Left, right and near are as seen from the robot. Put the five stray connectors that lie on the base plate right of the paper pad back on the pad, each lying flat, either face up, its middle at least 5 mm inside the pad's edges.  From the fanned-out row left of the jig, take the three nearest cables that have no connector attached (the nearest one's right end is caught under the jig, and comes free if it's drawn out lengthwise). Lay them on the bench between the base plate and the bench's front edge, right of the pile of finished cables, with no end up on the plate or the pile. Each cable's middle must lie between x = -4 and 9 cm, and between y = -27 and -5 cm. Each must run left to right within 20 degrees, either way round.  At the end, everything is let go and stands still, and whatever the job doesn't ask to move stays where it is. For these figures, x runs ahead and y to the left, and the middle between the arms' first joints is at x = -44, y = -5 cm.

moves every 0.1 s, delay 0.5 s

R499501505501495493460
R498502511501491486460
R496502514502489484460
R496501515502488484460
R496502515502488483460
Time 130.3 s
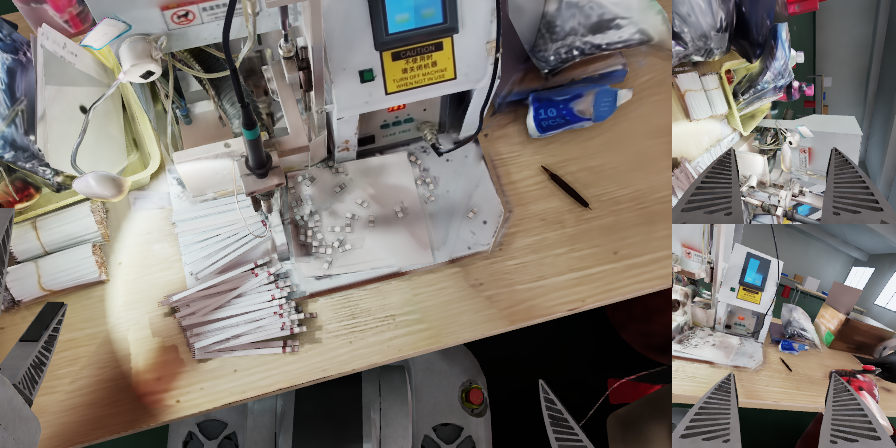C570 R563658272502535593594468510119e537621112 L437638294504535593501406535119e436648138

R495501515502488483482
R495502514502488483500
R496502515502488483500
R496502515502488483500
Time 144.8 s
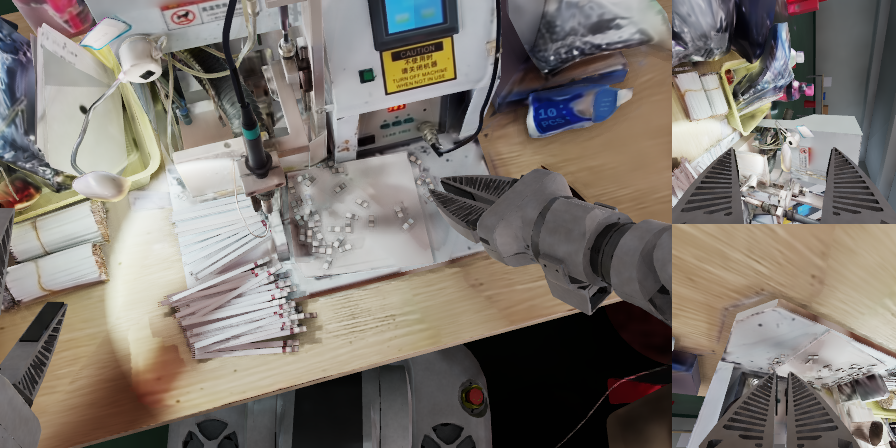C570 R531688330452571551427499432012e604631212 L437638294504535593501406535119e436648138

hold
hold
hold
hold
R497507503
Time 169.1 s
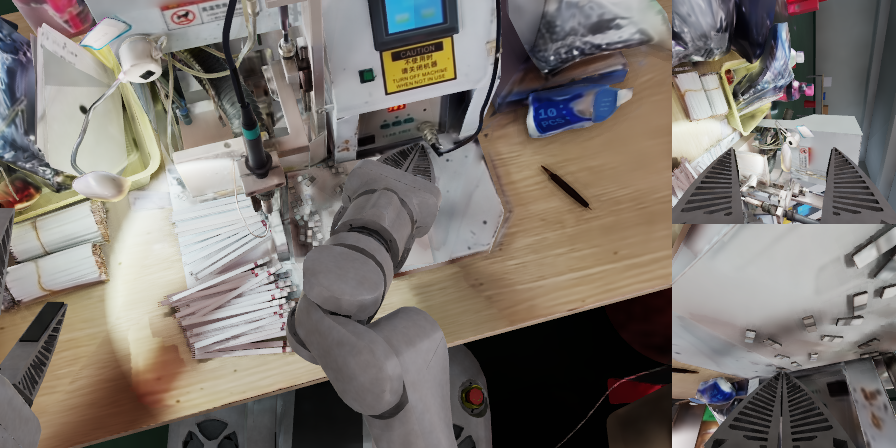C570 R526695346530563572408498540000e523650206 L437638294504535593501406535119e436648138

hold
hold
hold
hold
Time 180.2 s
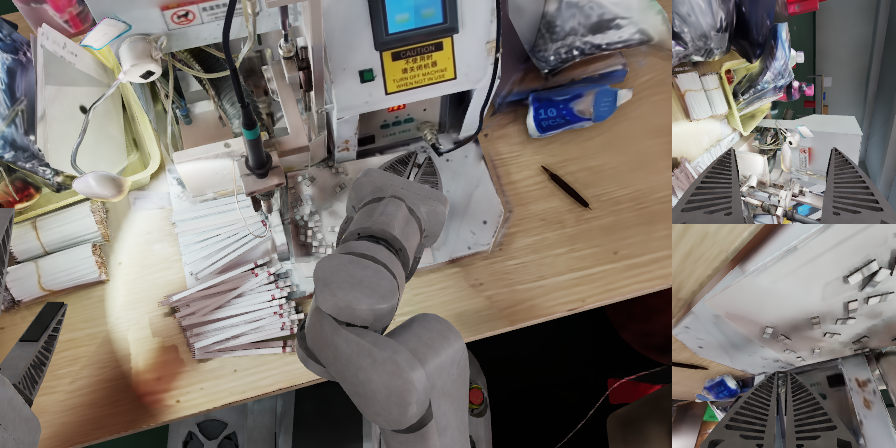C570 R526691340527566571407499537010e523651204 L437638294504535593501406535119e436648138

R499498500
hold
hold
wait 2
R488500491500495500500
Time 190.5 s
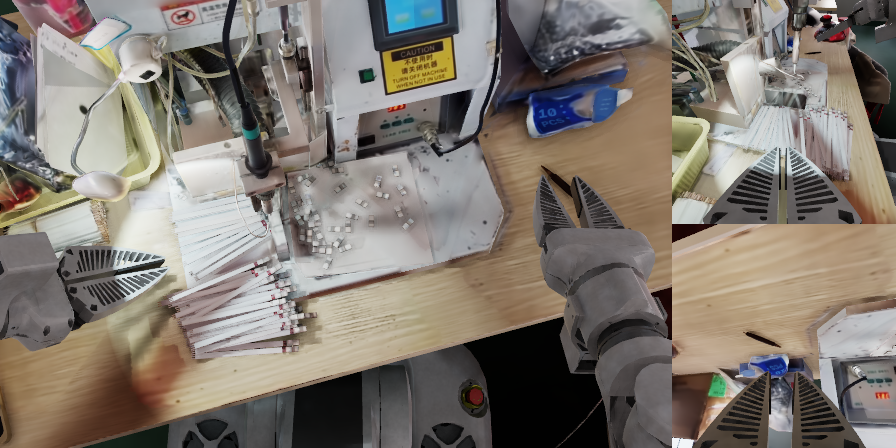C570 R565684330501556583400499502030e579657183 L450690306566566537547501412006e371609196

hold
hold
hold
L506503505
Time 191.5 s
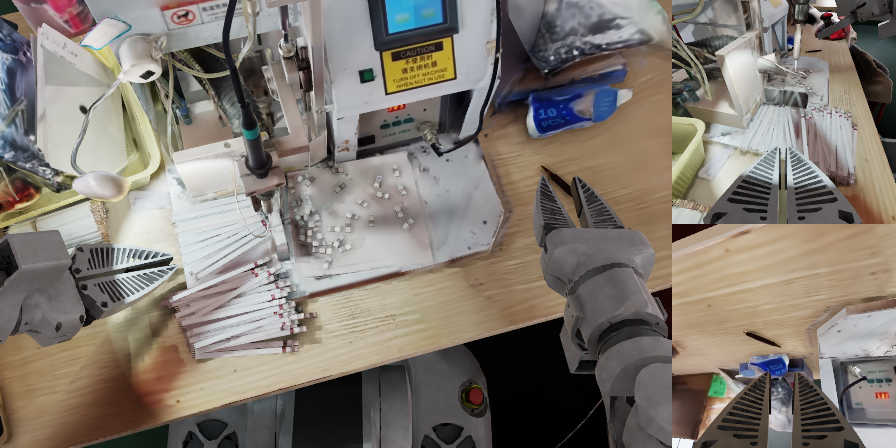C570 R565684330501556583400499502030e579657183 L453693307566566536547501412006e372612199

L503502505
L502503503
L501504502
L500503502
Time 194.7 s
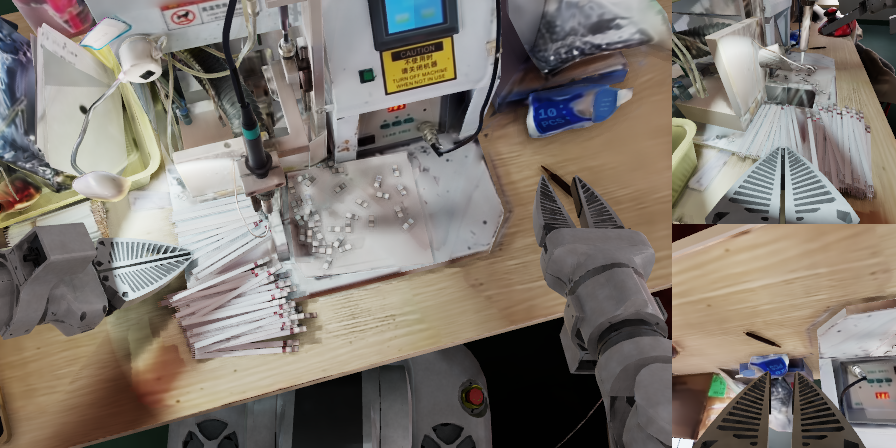C570 R565684330501556583400499502030e579657183 L455697311566566537548501412001e374615201

L501500498
L501499500
hold
hold
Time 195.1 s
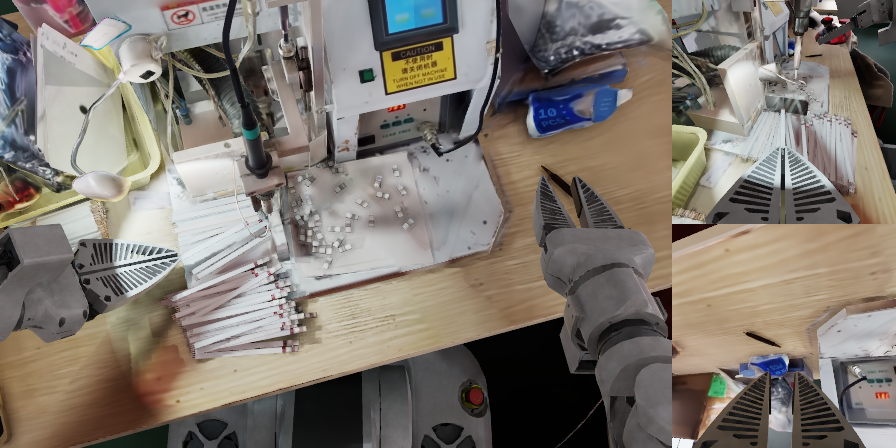C570 R565684330501556583400499502030e579657183 L453690308566565537548502412001e372611198

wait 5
L498502500500500500514
L496504501500500500509
L495505502500500500506
L495504502
L496504502
L496504501
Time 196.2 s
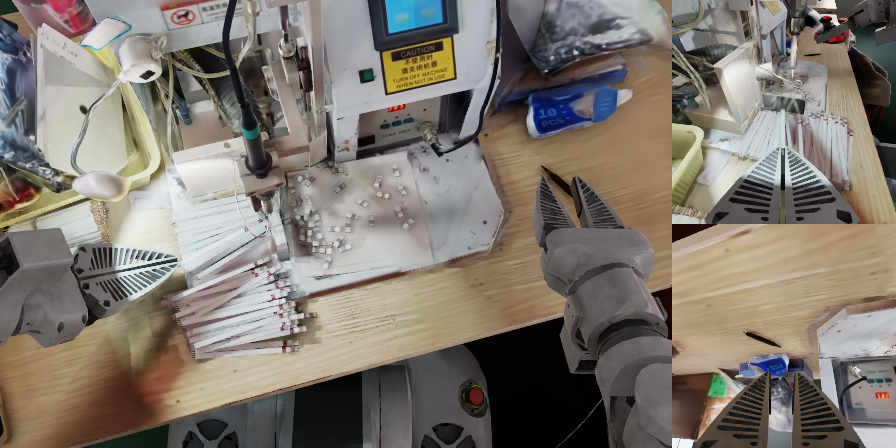C570 R565684330501556583400499502030e579657183 L453690307566566536547501412002e371610198

L496504501
L497503501
L498502501
hold
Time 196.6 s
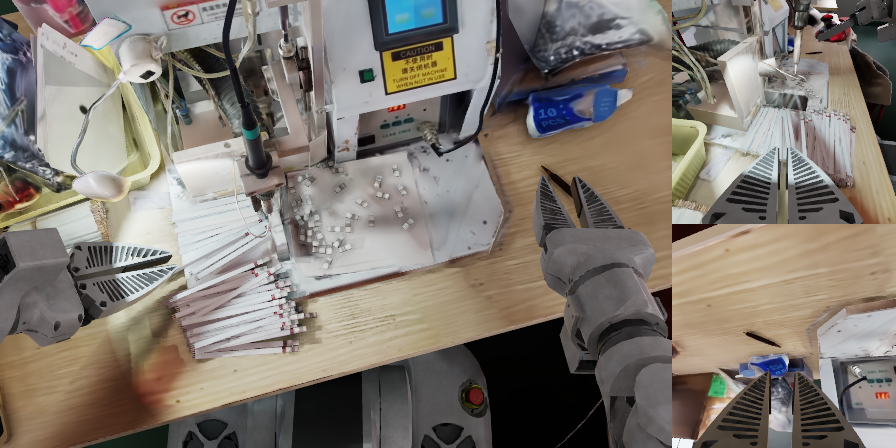C570 R565684330501556583400499502030e579657183 L452691307566566536548501412009e372611198

hold
hold
hold
L503505500501499500500
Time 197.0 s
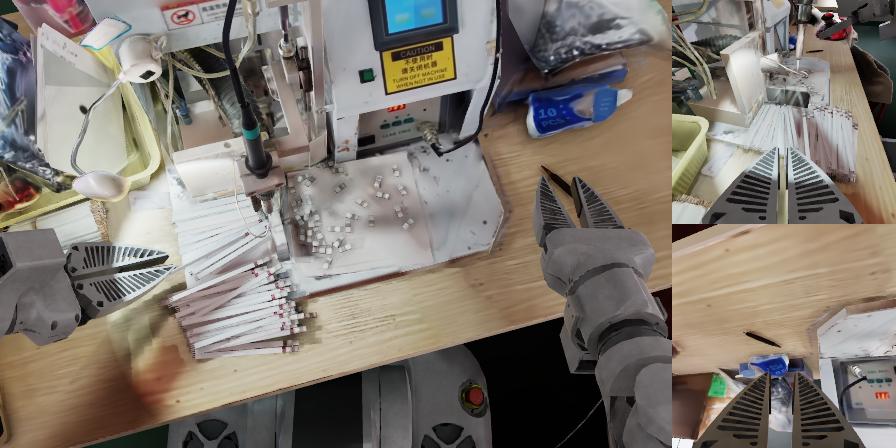C570 R565684330501556583400499502030e579657183 L451692307566566536548501412009e372611198

L507511501
L507513500
L505510502
L502506504
L501505503
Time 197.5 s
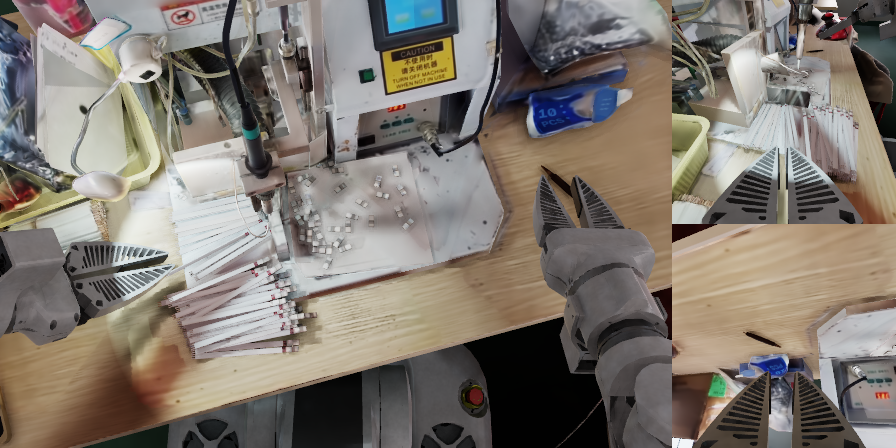C570 R565684330501556583400499502030e579657183 L450693308566566537548501412009e372611198

L500503502
hold
L499500501500499500491
L499500501500499500491
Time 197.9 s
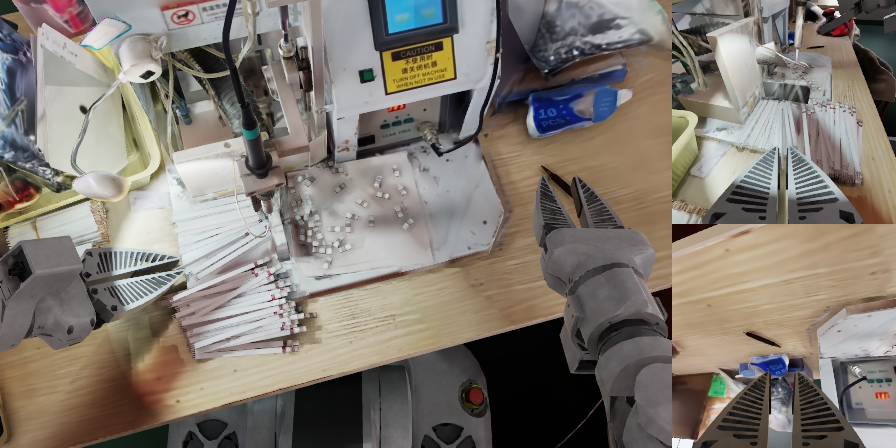C570 R565684330501556583400499502030e579657183 L453698308566566537548501412009e373614199

hold
hold
hold
L501498500
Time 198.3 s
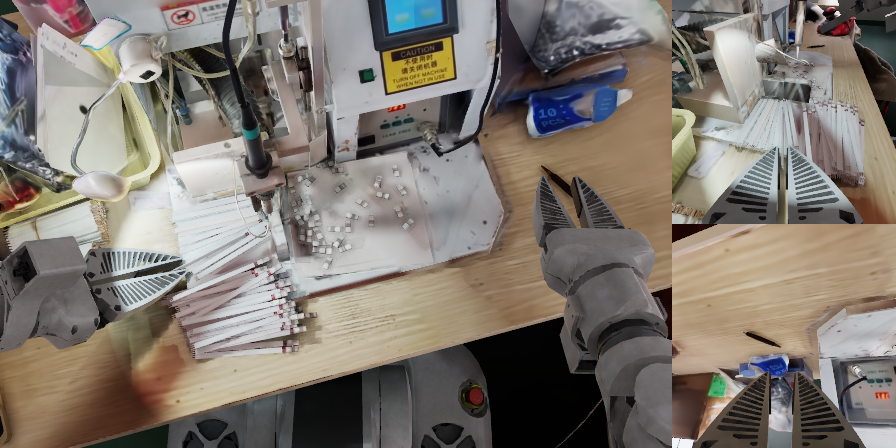C570 R565684330501556583400499502030e579657183 L453699308566565537548502412006e373615199

L501497500
L499492500
L498487500
L500482495
L503479491
L502489492
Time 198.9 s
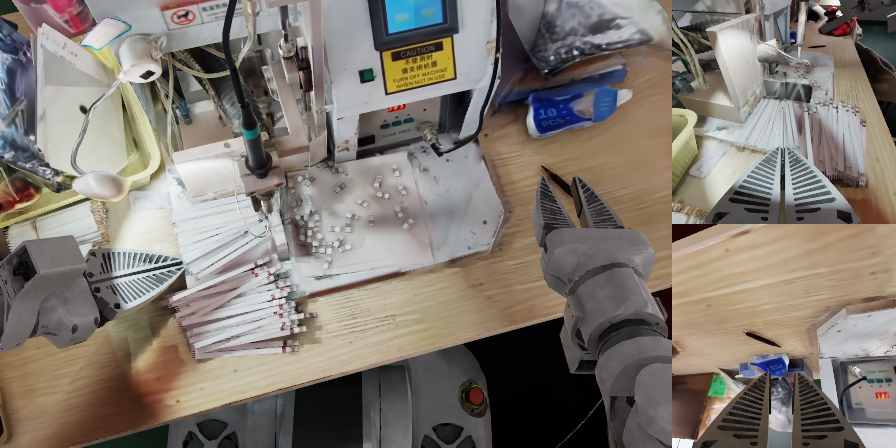C570 R565684330501556583400499502030e579657183 L453698308566565538549502413002e373615199

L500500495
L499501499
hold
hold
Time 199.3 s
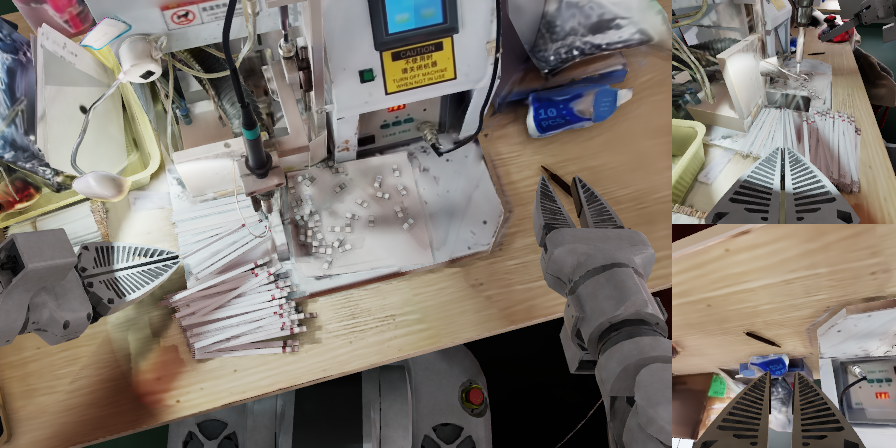C570 R565684330501556583400499502030e579657183 L453691308566565538549502413001e372612198

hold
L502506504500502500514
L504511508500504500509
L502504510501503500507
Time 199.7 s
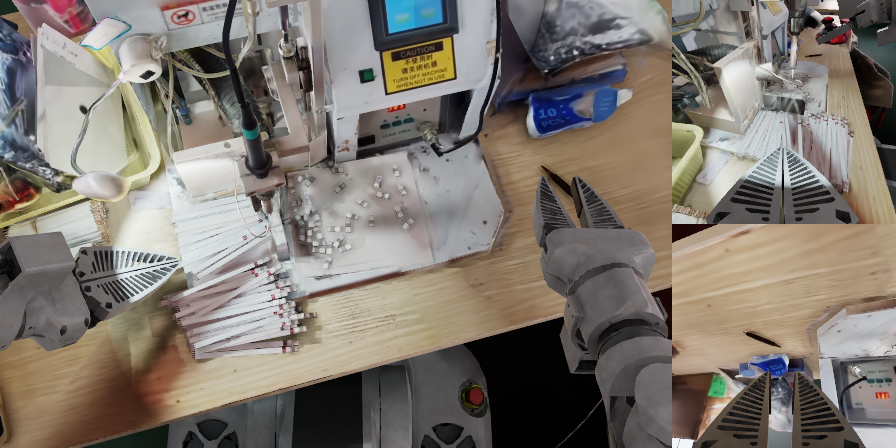C570 R565684330501556583400499502030e579657183 L454690306566565538549501413000e371611197

L501500511502503500500
L502505508501504500500
L503504509501503499500
L502502509
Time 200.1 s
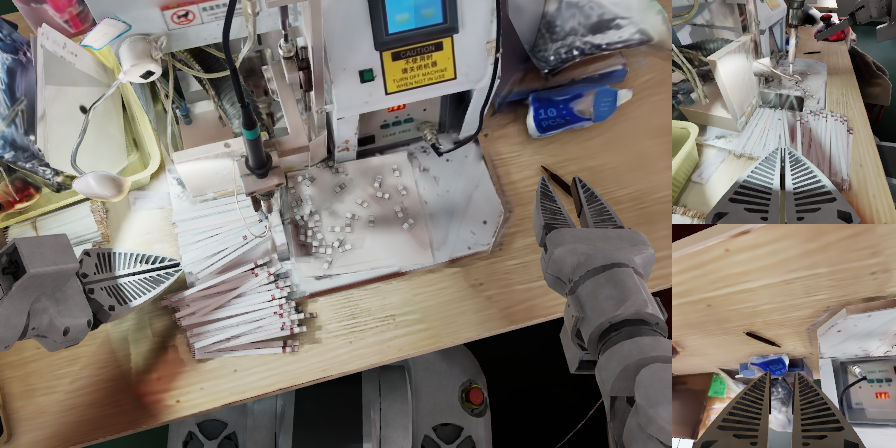C570 R565684330501556583400499502030e579657183 L454693306566566536547501412006e372611198

L501501505
L502501503
L502503502
L502503501
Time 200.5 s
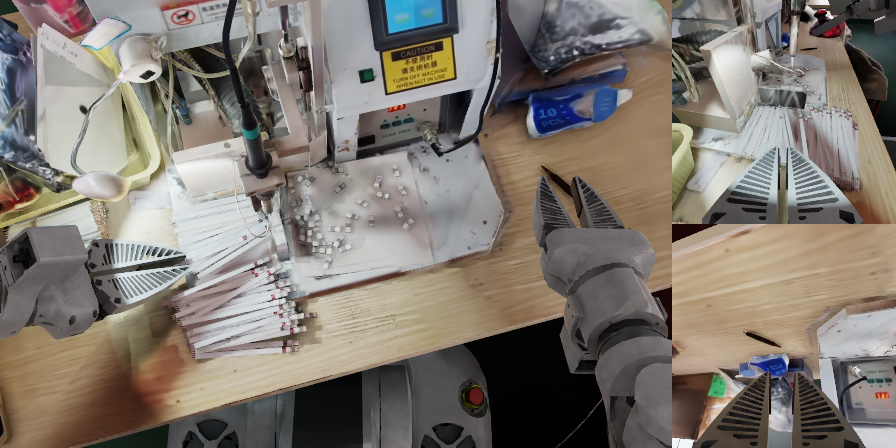C570 R565684330501556583400499502030e579657183 L455695309568566533543501410009e374614202

L501503501
L500503501
L500503501
L500504500
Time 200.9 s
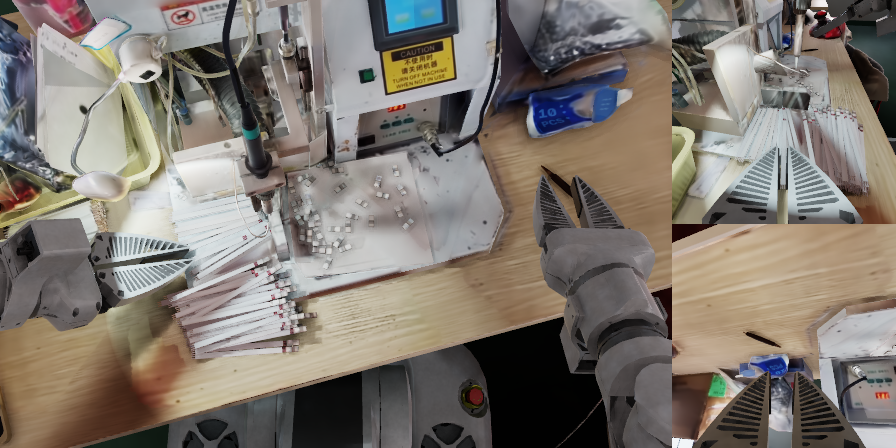C570 R565684330501556583400499502030e579657183 L456696310568565533542501409009e375615204

L500503500
hold
hold
hold
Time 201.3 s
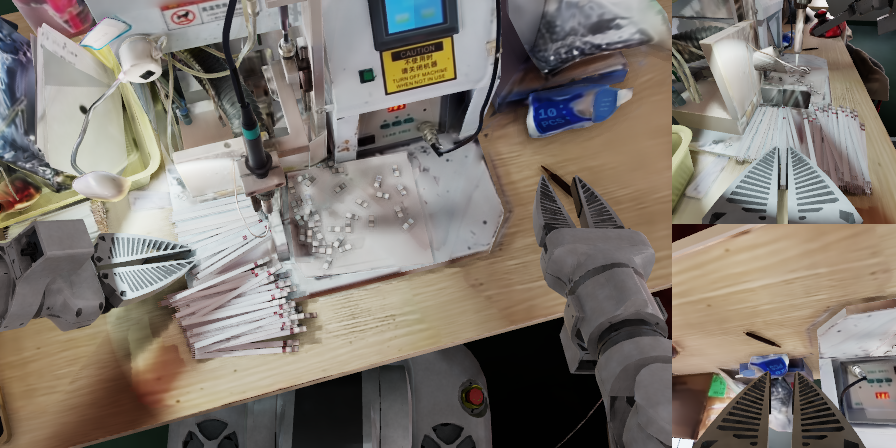C570 R565684330501556583400499502030e579657183 L456697311568565533542501409009e375616204

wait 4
L499502499500501501491
L499502499500501501491
L498501500
hold
L497499499
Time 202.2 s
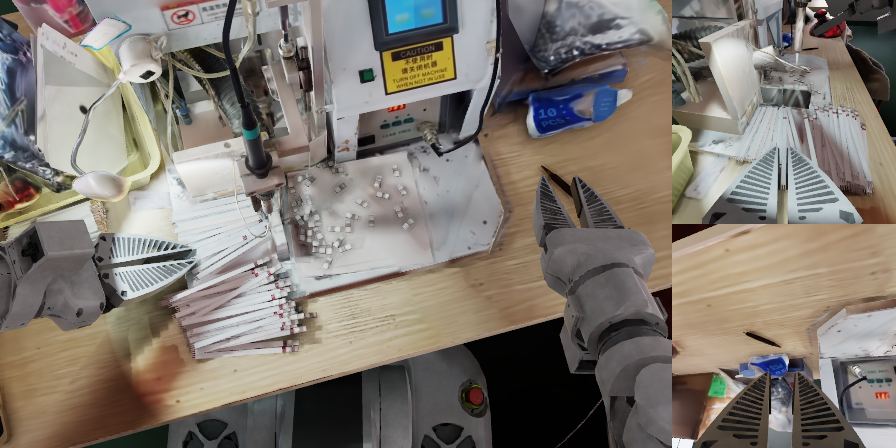C570 R565684330501556583400499502030e579657183 L456698311569565533542502409009e375616205

L495498498
L494498497
L495499495
L494494495
L492490494
